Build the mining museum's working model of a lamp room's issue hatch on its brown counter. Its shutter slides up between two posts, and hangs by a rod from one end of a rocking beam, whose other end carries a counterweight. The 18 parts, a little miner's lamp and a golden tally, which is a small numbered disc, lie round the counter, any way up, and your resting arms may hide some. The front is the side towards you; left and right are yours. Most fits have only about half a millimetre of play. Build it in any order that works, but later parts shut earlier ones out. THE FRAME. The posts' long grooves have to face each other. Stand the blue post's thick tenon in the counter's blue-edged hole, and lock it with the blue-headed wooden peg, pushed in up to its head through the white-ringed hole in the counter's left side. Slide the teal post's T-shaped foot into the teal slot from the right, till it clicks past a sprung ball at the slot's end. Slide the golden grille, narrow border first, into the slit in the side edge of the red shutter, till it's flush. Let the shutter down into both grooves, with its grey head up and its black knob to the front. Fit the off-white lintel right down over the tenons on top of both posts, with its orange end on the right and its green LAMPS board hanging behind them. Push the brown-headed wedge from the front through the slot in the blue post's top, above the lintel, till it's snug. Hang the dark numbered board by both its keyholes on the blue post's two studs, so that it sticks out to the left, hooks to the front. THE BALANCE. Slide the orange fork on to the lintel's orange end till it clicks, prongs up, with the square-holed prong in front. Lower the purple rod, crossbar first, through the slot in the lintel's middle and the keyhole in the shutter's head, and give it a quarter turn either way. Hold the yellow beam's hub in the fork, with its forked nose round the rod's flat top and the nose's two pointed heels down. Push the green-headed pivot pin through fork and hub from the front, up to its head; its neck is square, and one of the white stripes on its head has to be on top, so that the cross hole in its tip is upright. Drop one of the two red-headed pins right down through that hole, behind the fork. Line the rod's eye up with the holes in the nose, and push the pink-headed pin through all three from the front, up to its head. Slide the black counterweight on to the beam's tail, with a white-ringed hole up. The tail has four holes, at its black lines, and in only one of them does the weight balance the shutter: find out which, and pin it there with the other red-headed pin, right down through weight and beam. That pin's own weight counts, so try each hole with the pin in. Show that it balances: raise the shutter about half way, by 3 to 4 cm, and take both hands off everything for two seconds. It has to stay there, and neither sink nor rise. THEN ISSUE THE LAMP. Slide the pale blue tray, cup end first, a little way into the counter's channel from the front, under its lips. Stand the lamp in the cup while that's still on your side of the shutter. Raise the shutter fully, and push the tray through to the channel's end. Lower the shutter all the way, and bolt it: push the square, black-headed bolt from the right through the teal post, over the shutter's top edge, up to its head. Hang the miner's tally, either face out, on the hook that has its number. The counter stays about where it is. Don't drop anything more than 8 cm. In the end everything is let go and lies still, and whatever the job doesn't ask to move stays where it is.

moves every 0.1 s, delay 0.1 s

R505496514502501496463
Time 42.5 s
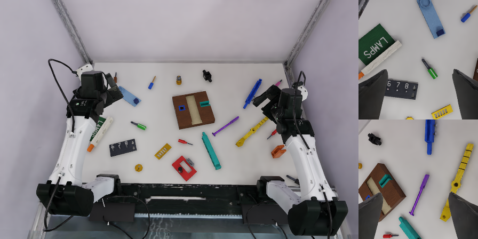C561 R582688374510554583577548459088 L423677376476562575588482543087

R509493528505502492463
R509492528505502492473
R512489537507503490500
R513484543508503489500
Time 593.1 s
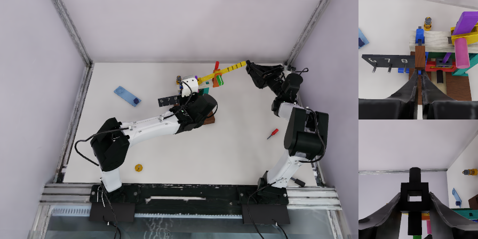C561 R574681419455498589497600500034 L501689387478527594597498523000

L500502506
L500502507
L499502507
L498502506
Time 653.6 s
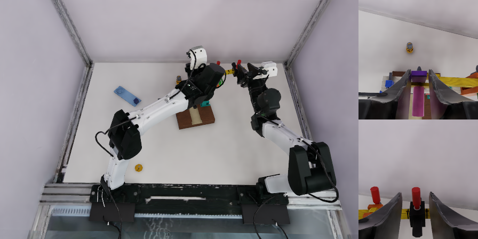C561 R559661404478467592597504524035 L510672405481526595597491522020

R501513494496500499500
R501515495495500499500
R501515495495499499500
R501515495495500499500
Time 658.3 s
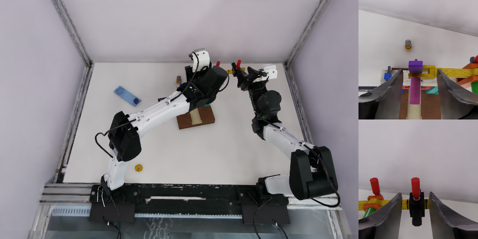C561 R559664402478471593597504524035 L512670401482526595597491521043

L498499489
L500499488
L500499487
L500499488
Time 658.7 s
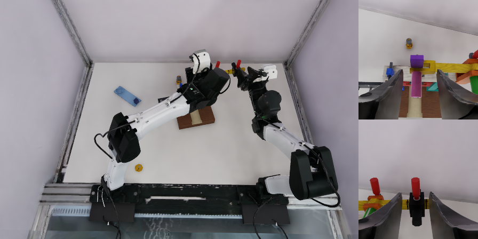C561 R559664402478471593597504524035 L512670398482526595597492521043

L499499491
L498501494
L498502496
L498502497
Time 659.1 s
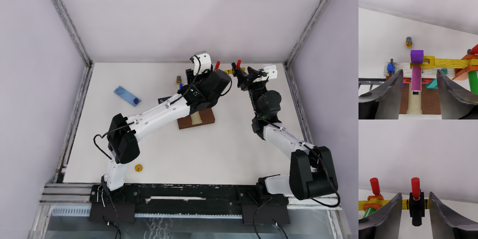C561 R559664402478471593597504524035 L512669396482526595597491521043

L498502497
L498502497
L499502497
L499503498
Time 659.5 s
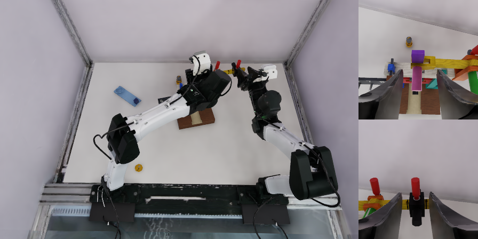C561 R559664402478471593597504524035 L512668396481525595597490522043

L500505499
L500506500
L500506500
L500505500
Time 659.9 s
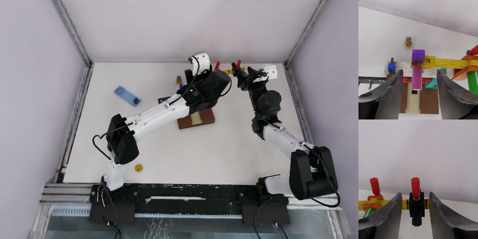C561 R559664402478471593597504524035 L512668396481525595597489522043

L500503500
L500502501
hold
hold
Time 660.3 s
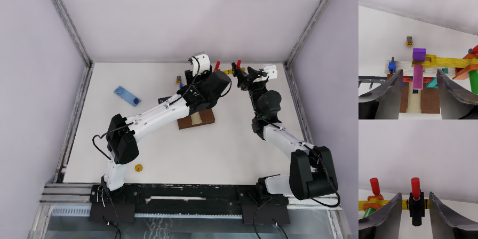C561 R559664402478471593597504524035 L512669395481526595597490522043

hold
hold
hold
hold
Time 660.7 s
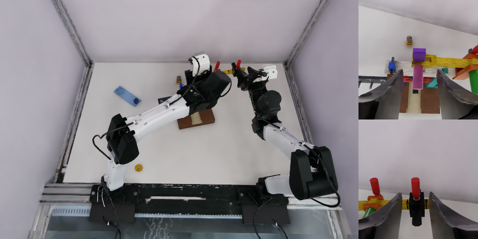C561 R559664402478471593597504524035 L512669395481526595597490522043

hold
hold
hold
hold
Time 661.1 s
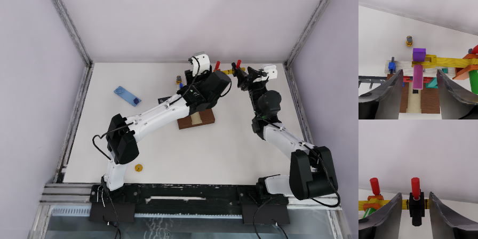C561 R559664402478471593597504524035 L512669395481526595597490522043

hold
hold
hold
hold
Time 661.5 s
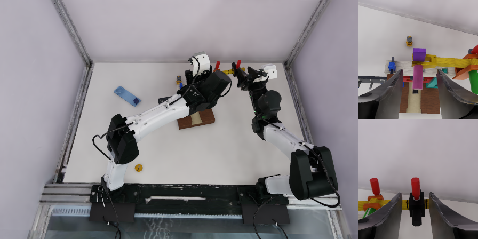C561 R559664402478471593597504524035 L512669395481526595597490522043

hold
hold
hold
hold
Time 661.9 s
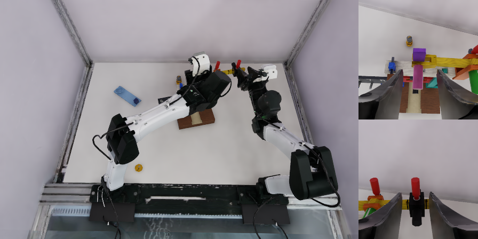C561 R559664402478471593597504524035 L512669395481526595597490522043

hold
hold
hold
hold
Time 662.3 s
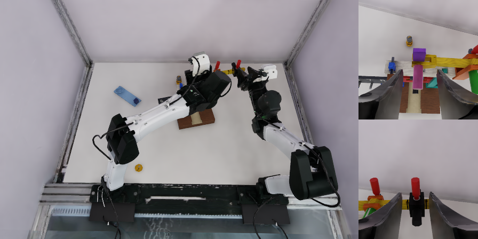C561 R559664402478471593597504524035 L512669395481526595597490522043

R505505495498499498500 L491495498498502501500
R510509490496499497500 L482489496497504502500
R520519488493502494500 L468488496494505504500
R528526489490505492500 L457485496492507505500
R527528493489505491500 L455484499493506504500
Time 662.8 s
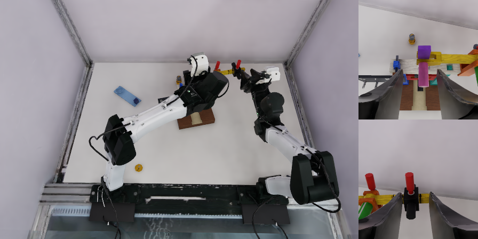C561 R563665400480473594598503522035 L508669394483528594598493520043

R525535497486505490500 L456496503490507506500
R522539499485505490500 L462511506487508508500
R522542499484505489500 L463525509484509511500
R515533498487503492500 L475523505487508509500
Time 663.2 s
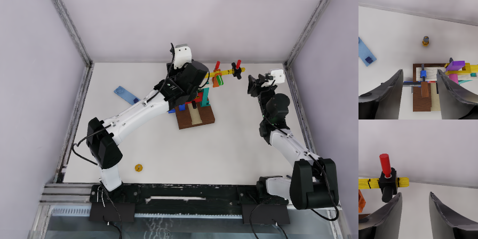C561 R572672399486484598599497514035 L494666397484534593598499518043

R517533497487503491507 L474523503486509508500
R519533495486503491507 L474520502487510506500
R524537494485504490505 L469521502485511506500
R526540491483505490500 L463524502484510505500
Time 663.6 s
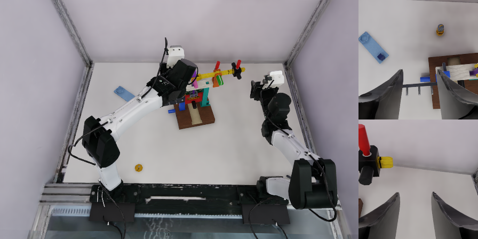C561 R578681399490496599599490509041 L485675400485545588599510512043

R525541489483504490500 L462525502483510505500
R524541488482504491500 L465527498483511504500
R524541486482504491500 L468528495482513503500
R524540484482504491500 L468528493482514502500
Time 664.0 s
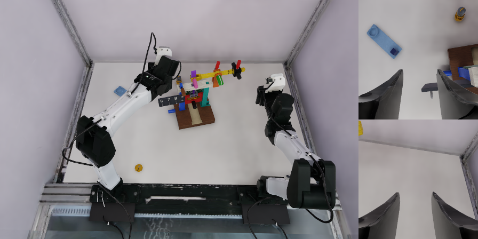C561 R587692397498513599598482504041 L471684403486560579598518504043

R524540482482503491500 L469527492483514501500
R525540479481503491500 L469527490483514499500
R525539477481503491500 L470527488483515498500
R523536477482502491500 L473525488484515497500
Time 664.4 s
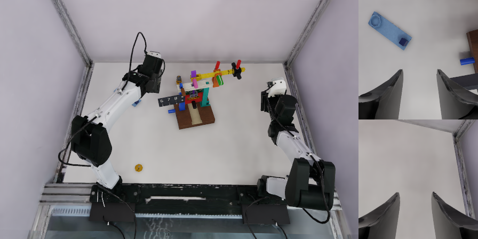C561 R595701392505528596596474503041 L459694402491572568598519492043

R523536474481502491500 L474525488485516496500
R525537471480502491500 L475526488486518494500
R522533472481501492500 L480523489487517493500
R522533469480501491500 L480524492489519493500
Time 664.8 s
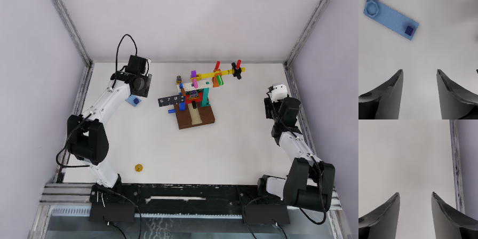C561 R602709387511541591594467504041 L449702401497581559597516482043

R522533466479500491500 L483525496490520492500
R519529469481500492500 L487525497491519492500
R520529465480500492500 L492531506493521493500
R520529462478499492500 L495537514494523493500
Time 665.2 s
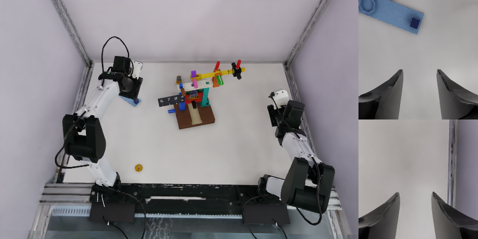C561 R608716379516554583591460508041 L440707400508585552595510469043

R517525465481499493500 L500534515495521494500
R517524462480498493500 L504533521497521493500
R516523461479497493500 L506528528500520493500
R514521463480497494500 L507520532503518493500
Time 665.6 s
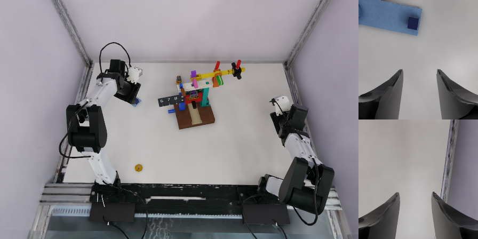C561 R614722371521565573588455515041 L437720403518589541588504453043

R514522458478496494500 L506519530504515493500
R514521455476495494500 L504519525503513494500
R511517461480496495500 L504512520503510494500
R510516458478494496500 L504505516503507495500
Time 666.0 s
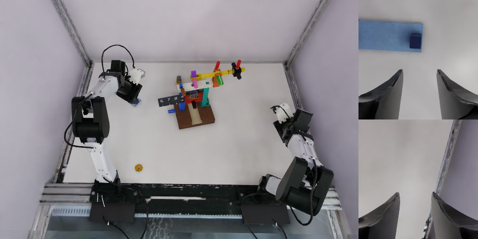C561 R620727360524576560584453526041 L437728409525589538582501443043

R509514456477493496500 L505498511503505495500
R507511463481494497500 L506494508503504495500
R506510459479492497500 L506494508503503495500
R505508457478490498500 L506495507502502495500
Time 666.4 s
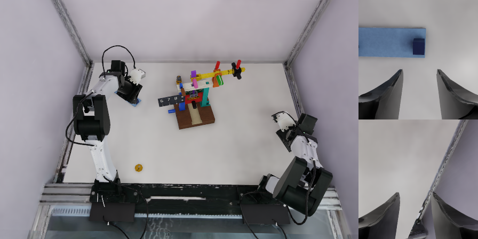C561 R624730350526584547581454538041 L437729411526589537580502440043

R506508449474489499500 L506495507502502494500
R504507446472487500500 L505496506502502495500
R500505446472485502500 L503499503501501496500
R498502447473484504500 L502502500
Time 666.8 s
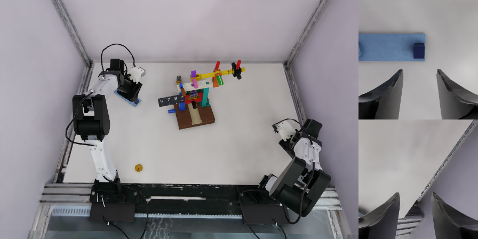C561 R626733337525592531576462553041 L438728413530587539580500439043

R495499449474483506500 L501503499
R492497453476483507500 L501502499
R491497463481486507500
R489496468483487508500
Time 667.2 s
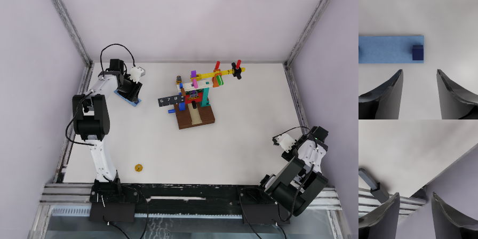C561 R627733324520597513568477569041 L439728413532586539579499439043

R489496471485489508500
R489495473487491508500
R489496476488492508500
R490495481491494507500
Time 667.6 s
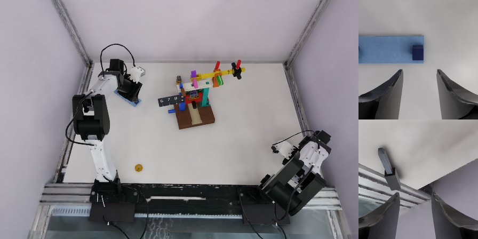C561 R626733317515599503562488578041 L439728413532586539579499439043

R491495483492496506500
R492495484493497506500
R493495483494498506500
R493494483494498506500
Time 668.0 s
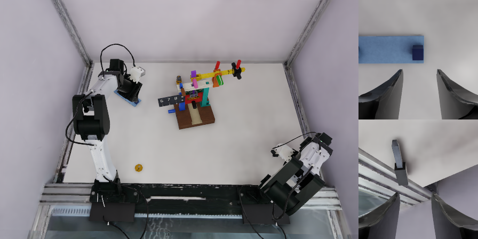C561 R625733313513599499559494581041 L439728413532586539579499439043

R492494484494499506500
R492494488495499505500
R492496491496499505500
R493496492496500504500
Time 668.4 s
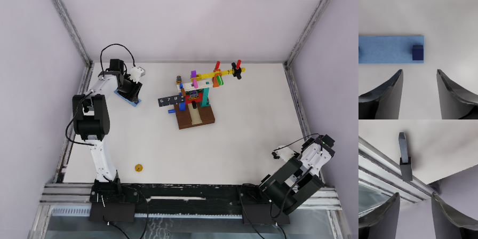C561 R625732311512599497558496581041 L439728413532586539579499439043

R493496493497500504500
R493496493497500504500
R493496493497500504500
R493497494497501504500
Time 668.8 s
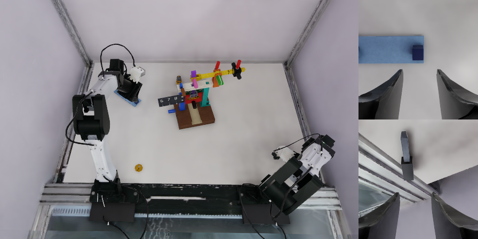C561 R625731311511599496557497582041 L439728413532586539579499439043

R494499495498501503500
R495500496498500503500
R497501497
hold
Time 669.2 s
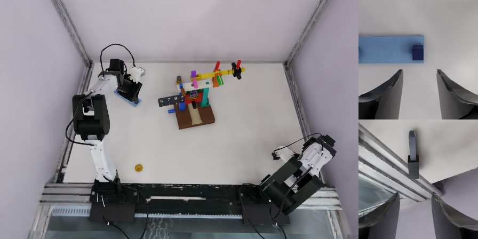C561 R624731309509599494558500582041 L439728413532587539579499439043

hold
hold
R501500502
hold
hold
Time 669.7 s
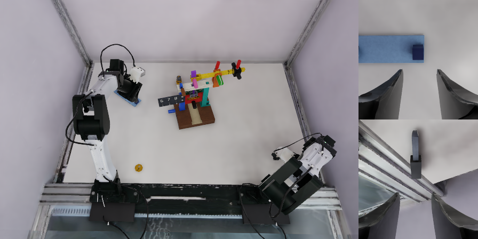C561 R623731309508599493558501582041 L439728413531587539579499439043

hold
hold
hold
hold
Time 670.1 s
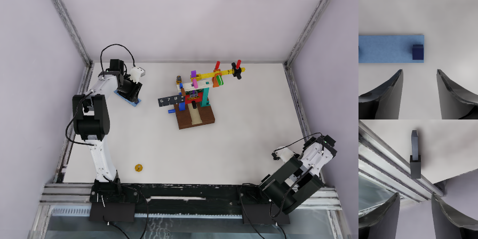C561 R623731309508599493558501582041 L439728413531587539579499439043

R505509504502500498500
R510516507503500496500
R509517506503500496500
R504522502
R500522498500500499500
R498522496
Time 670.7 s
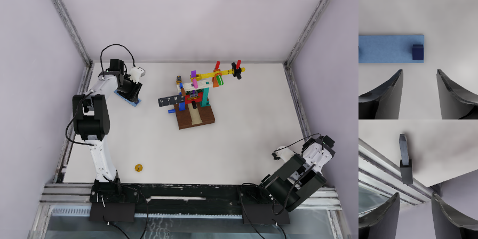C561 R626735311511599495558498582041 L439728413531587539579499439043

R497520495499500501500
R497515496
R496513496499501501500
R495513495498501502500
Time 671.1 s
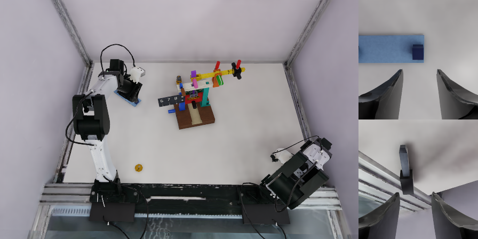C561 R626739311510599495557498582041 L439728413531587539579499439043

R493515493498501503500
R492516492498501503500
R491514492498501503500
R493511493
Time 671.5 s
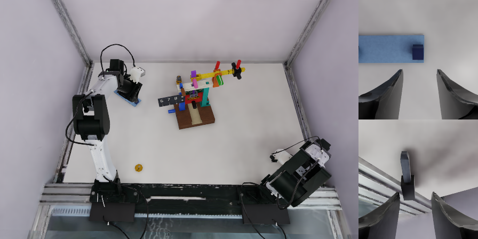C561 R625741310509599494557500582041 L439728413531587539579499439043

R494508494
R494507494
R494507494
R494507494
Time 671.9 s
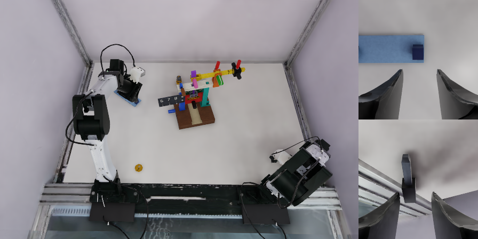C561 R625742310508599493557501582041 L439728413531587539579499439043

R495506494
R497503497
hold
hold
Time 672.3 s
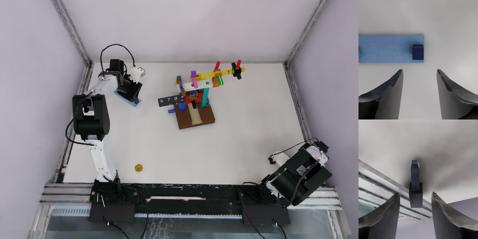C561 R624743309507599492558502581041 L439728413531587539579499439043

hold
R500500500500500500460
R500500500500500500460
R500500500500500500473
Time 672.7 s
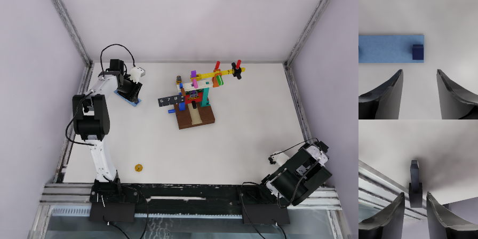C561 R624743309507599492558502581015 L439728413531587539579499439043

R500500500500500500486
R500500500500500500486
R500500500500500500486
L502508506501500500500
L505514511503500500500
L505515511
L504521509
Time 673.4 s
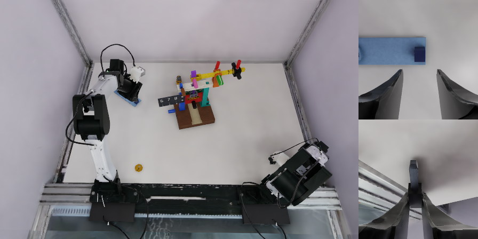C561 R624743309507599492558502581015 L439729414531586541579500439043

L504523506499500501500
L505522505
L506520504
L506516503
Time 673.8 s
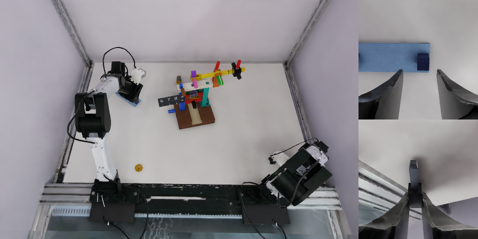C561 R624743309507599492558502581015 L438734416531586541580501440043

L507514502
L508515501498501500500
L509516500
L509517500497501500500
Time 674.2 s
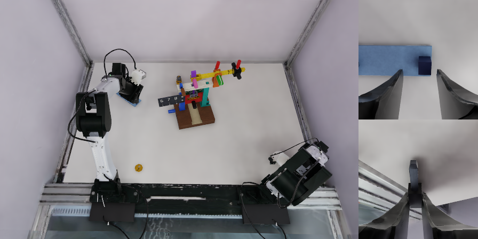C561 R624743309507599492558502581015 L438736416530586541580501440043

L509514500
L509510501
L508507501
L507506501
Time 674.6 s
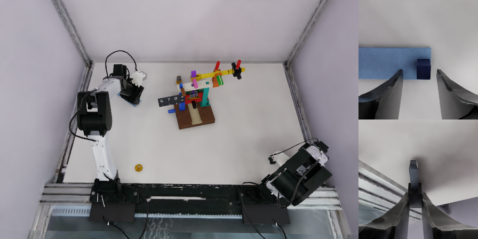C561 R624743309507599492558502581015 L439739416530587540580500440043

L507506500
L507506500
L507506500
L505504500
L502501501
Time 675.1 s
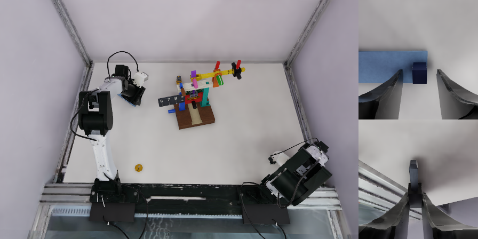C561 R624743309507599492558502581015 L440740416531587539579499439043

L499499502
L498498502
L498498501
L499498501
L499498501
L499498501
L499498501
L499498501
L499498501
L499498501
L499498501
L499498501
L499498501
L499498501
L499498501
L499499501
L499498501
L500499501500500500460
L501500500500500500460
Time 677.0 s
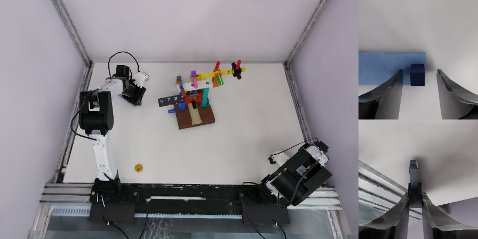C561 R624743309507599492558502581016 L441741416531587539579499439036

L501500499500500500472
L500501498499500500484
L500501498499500500484
L500501498499500500484
L500501498
L500501498
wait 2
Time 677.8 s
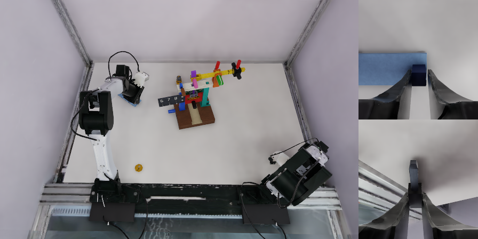C561 R624743309507599492558502581016 L441740416531587539579499439018

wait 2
R494493496498502503490 L500492499
R489485491497504505490 L500482498499499500490
R495471503499508502490 L504464497504499500490
R504457518503512498490 L508446497510500500490
R509460534504513496490 L513444485514501500490
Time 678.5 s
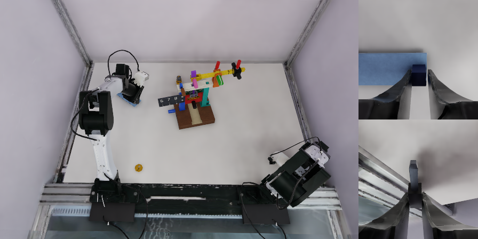C561 R622740308504599490560506580016 L441738415530588537580498440018

R505470541504512498490 L518447473516502500490
R498483540501511501490 L523460463514504499490
R496490528500510502490 L520475473511503499490
R496490528501510501490 L516485475509503499490
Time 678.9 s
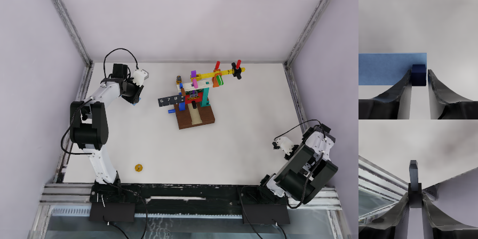C561 R625732320506600492565502576016 L444724406531583547579505438018

R495490529502510500490 L513490473508503500490
R494490535502509501490 L514492464507503500490
R493490539502508501490 L516489461508504500490
R489491541502509501490 L520486464511504498490
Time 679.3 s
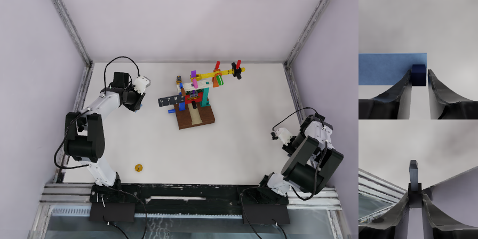C561 R623731329505600492569502572016 L447723395532582548577506437018

R485493544502510500490 L523487466514504498490
R482494546501510500490 L525490467514504497490
R486495532501509500490 L520492480512503497490
R486495528502509500490 L520494484510504497490
